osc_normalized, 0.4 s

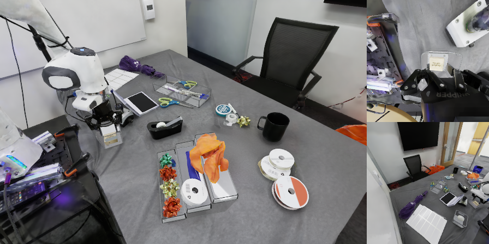R 312 -48 58, -8 2 -100, 97 -21 -8, 59. Camera 262 -714 603, 41 62 -67, 81 -59 -5

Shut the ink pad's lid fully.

[0.003, -0.007, 0.269, 0.017, 0.081, 0.005, -0.33]
